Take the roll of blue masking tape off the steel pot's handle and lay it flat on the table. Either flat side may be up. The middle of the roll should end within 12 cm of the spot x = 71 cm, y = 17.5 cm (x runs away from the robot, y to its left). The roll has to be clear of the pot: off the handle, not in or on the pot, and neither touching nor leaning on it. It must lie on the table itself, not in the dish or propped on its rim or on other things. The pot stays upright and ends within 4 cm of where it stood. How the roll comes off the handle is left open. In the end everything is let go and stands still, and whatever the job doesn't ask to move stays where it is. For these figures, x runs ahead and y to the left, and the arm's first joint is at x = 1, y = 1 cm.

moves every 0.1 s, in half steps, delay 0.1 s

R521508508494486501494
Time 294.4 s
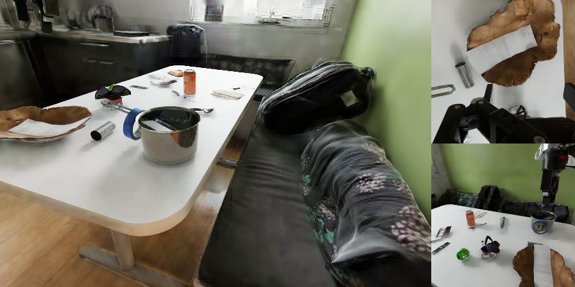C529 R387511397476597504414477545088e360400293

R542516516487470504494
R563524524481456504488
R575530533475450505493
R582536540472448507488
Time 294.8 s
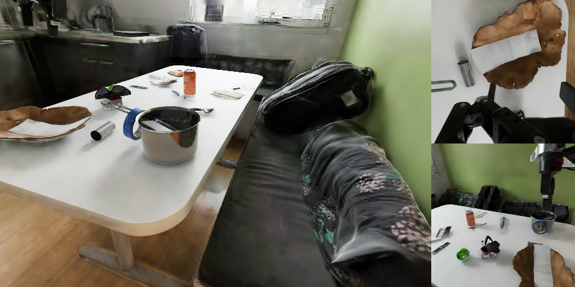C529 R391513398476597497409479534078e363401299

R581538544472446509494
R579540546472446509488
R578542548472446509493
R577542545472446507488
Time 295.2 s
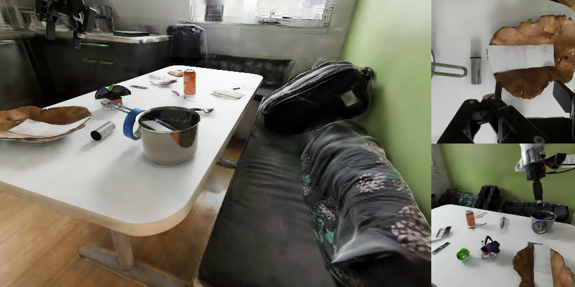C529 R400519402477595479403479512065e372407315

R575542545474446507494
R571544546474446507488
R566544547474446507493
R564546547473446505488
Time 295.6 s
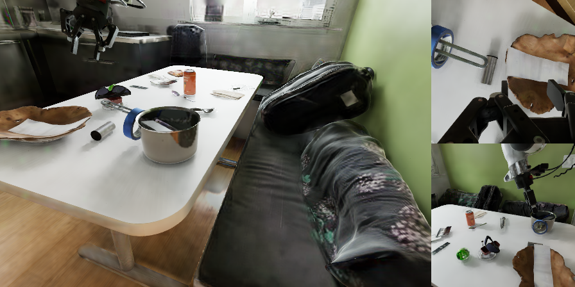C529 R410526406482591463403477489051e380418330

R562548547473446505494
R561550544473446505488
R561550542475448505494
R560552540475448505493
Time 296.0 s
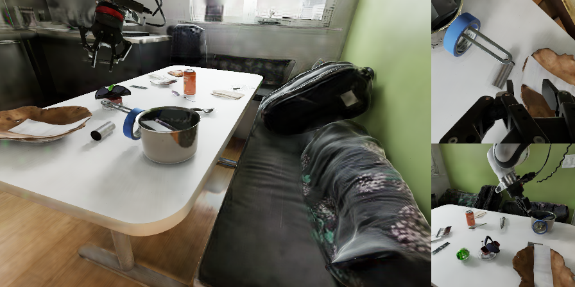C529 R418535410492585448410472467040e384432343

R560552536475448505500
R559554532475448505500
R558556527475448505500
R555558521475448505500
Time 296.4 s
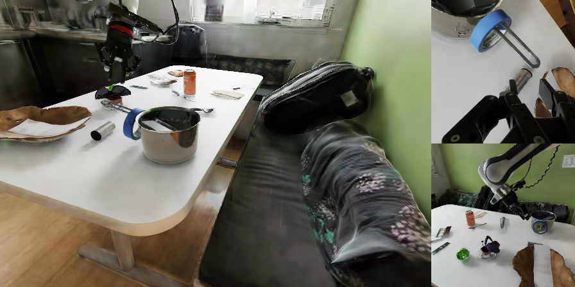C529 R426544413505579439422465449035e385447352

R554558517473448505500
R540536512479462502500
R537530507482466501500
R534522503484468501500
